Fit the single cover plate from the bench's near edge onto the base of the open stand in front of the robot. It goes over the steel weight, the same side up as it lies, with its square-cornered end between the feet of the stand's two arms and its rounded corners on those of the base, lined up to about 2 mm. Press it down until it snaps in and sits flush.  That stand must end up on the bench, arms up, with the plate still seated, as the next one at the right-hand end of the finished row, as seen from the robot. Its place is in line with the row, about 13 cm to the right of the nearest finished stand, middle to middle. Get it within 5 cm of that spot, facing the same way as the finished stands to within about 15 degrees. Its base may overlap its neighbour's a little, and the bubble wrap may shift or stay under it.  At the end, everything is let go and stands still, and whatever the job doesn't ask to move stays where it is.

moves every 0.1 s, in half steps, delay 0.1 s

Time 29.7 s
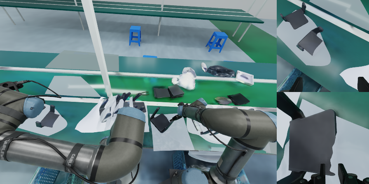C548 R580740380433574488563564544024 L357641345476588542587501550087

R506474506493526486500
R496468502489536483500
R492470500489536483500
R484474501489536483500
R480478501489536481500
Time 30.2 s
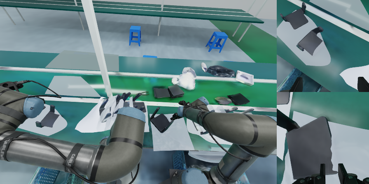C548 R581734381440580497577559524024 L357641345476588542587501550087

R478480501489536483500
R478480501489534483500
R480480499491536483500
R478480499489536481500
R478480499489536481500
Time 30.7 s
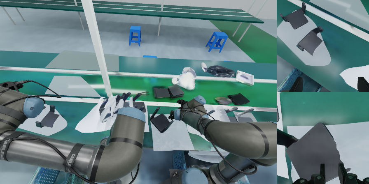C548 R576730381453588505588547496024 L357641345476588542587501550087

R478480501489534483500
R478480501491536483500
R478480499491536483500
R478480499489536483500
R480480499489534483500
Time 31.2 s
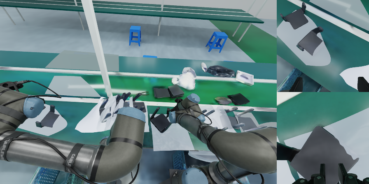C548 R571725381468594508588533466024 L357641345476588542587501550087

R478480501489536483500
R478478501491536483500
R478478501489536483500
R478476501489536483500
R478478501489536483500
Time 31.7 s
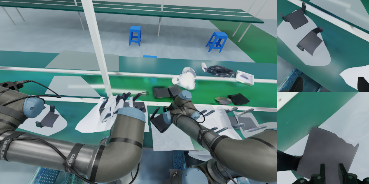C548 R567721380484599506578516440024 L357641345476588542587501550087

R478478499491536483500
R478478499491534481500
R478478499489534481500
R486486501493522488500
R494494502498510496500
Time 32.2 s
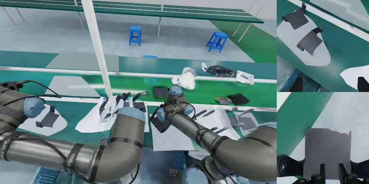C548 R562716379500600500560500420024 L357641345476588542587501550087

hold
hold
hold
R496514502
R490552503
R486598497
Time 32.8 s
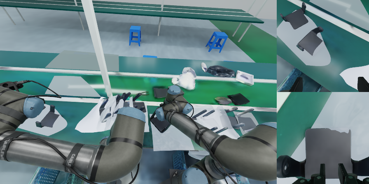C548 R561717380500600500558500419024 L357641345476588542587501550087

R485622489
R487616485
R493582486
R498540492
R500510496
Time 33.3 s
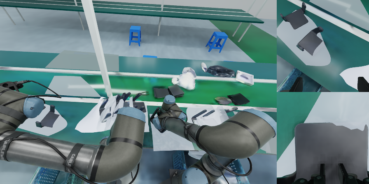C548 R559739378500600500558500419024 L357641345476588542587501550087

hold
hold
hold
R500504500500502500476
R500508500500502500476
R500510500500500500478
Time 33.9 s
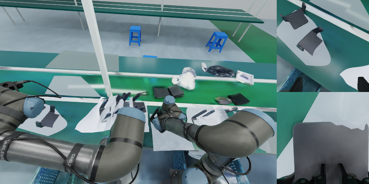C548 R558740378500600500558500418014 L357641345476588542587501550087

R500510500500500500495
R500506500
R500504500
R502504498
R502506498
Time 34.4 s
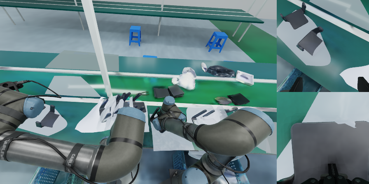C548 R558741378500600500558500418000 L357641345476588542587501550087

R500506498
R500506500
hold
hold
hold
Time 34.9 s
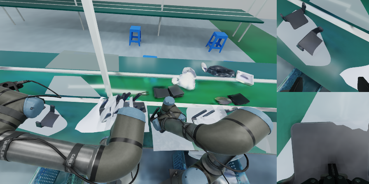C548 R558742378500600500558500418000 L357641345476588542587501550087

R500502500
hold
hold
R500502500
R500504500
hold
R500500500
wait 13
R502460500500500500536
R502420502500500500536
R504386502500500500534
R506388500500500500521
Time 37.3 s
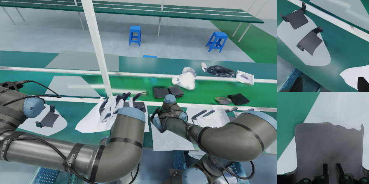C548 R559734378501600500558499418022 L357641345476588542587501550087

R521396481500500500508
R532404464
R543410447
R543414445
R545416443
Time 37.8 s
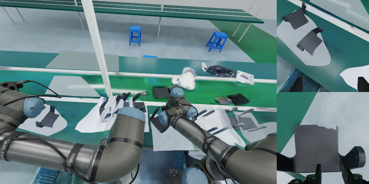C548 R565712370501600499558499418036 L357641345476588542587501550087

R545418441
R528446464
R511476485
hold
hold
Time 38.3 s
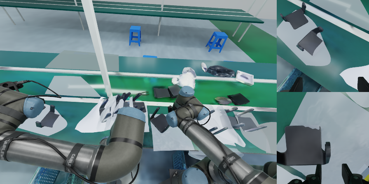C548 R572700362501600499558499418036 L357641345476588542587501550087

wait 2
R498514504
R496556508
R496606508
R500636502
R504628494
R505590490
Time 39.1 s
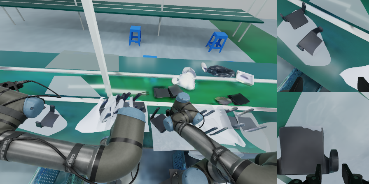C548 R571718363500600500558500418036 L357641345476588542587501550087

R504542492
R502512496
R502504498
R502502498
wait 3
R500502498500500500464
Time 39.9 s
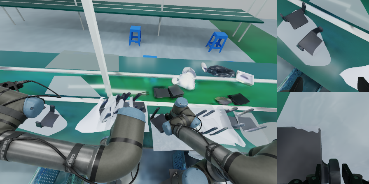C548 R572726362501600500558499418036 L357641345476588542587501550087

R500502498500500500464
R500500500500500500466
R500498500500500500483
R500500500500500500488
R500500500502500500488
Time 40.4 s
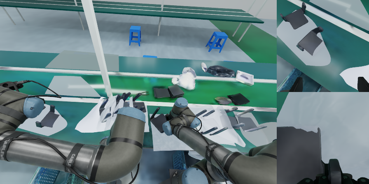C548 R572726362501600499558499418012 L357641345476588542587501550087

R498500502502500502488
hold
hold
hold
hold
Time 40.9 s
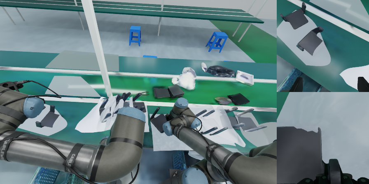C548 R572726362500600500558500418012 L357641345476588542587501550087

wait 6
R500488500
R500476500
R500456500
R500448500
R500464500
R500484500
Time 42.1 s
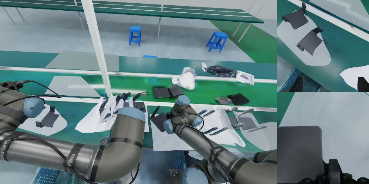C548 R572719362500600500558500418012 L357641345476588542587501550087

hold
hold
R489498517500504500490
R460494563498520502490
R421496621498540506490
R390506663496554508490
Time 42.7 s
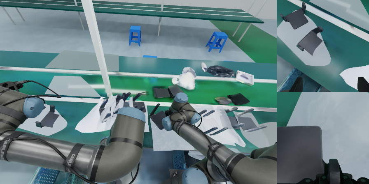C548 R567718369499600500551500414012 L357641345476588542587501550087

R382524671496558508490
R393536649494552508490
R428532601496536506490
R467518544498516502490
R493504510
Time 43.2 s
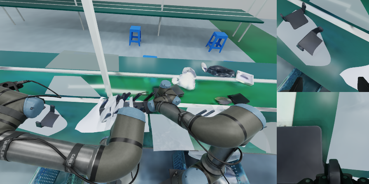C548 R546723400493600498516499401012 L357641345476588542587501550087

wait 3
R500502500
R500504500
R500506500
R500506498
R500506498
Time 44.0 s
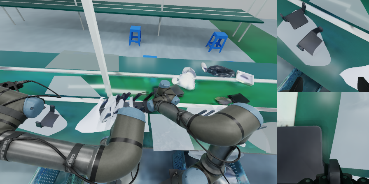C548 R545723401493600499515500401012 L357641345476588542587501550087

R500506500
R500506500
R502506500
R502504500
R502506500
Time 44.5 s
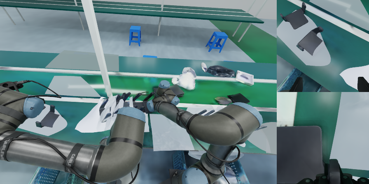C548 R545724401493600499515500401012 L357641345476588542587501550087

R500506500
R500506500
R500506500
R502506500
R500500500
hold
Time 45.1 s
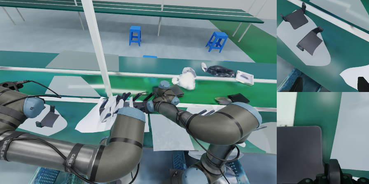C548 R545725401493600499515500401012 L357641345476588542587501550087

hold
hold
hold
R500500500500500500528
R500500500500500500528
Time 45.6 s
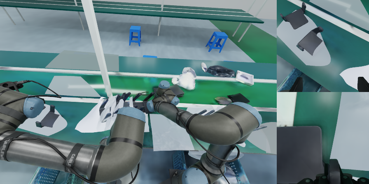C548 R545725401493600498515500401012 L357641345476588542587501550087

R500500500500500500528
R500500500500500500516
hold
hold
hold
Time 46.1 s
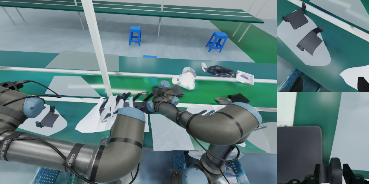C548 R545725401493600498515500401040 L357641345476588542587501550087

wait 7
R500490500
R500480500
R500442500
R500412500
R500390502
R500392500
R500392500
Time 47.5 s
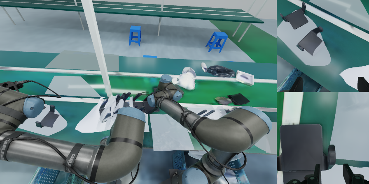C548 R545708401493600498515499401040 L357641345476588542587501550087

R500392500
R500432500
R500472500
hold
hold
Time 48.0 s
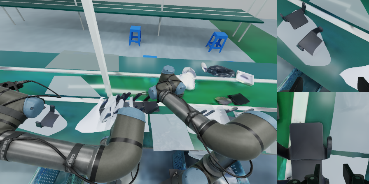C548 R545692401493600499515500401040 L357641345476588542587501550087

hold
hold
hold
hold
hold
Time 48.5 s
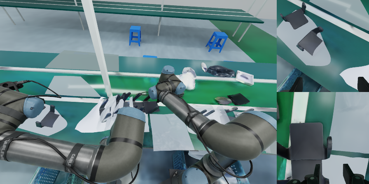C548 R545692401493600499515500401040 L357641345476588542587501550087

hold
hold
hold
hold
hold
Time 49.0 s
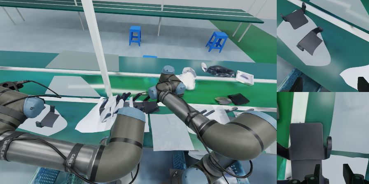C548 R545692401493600499515500401040 L357641345476588542587501550087

done
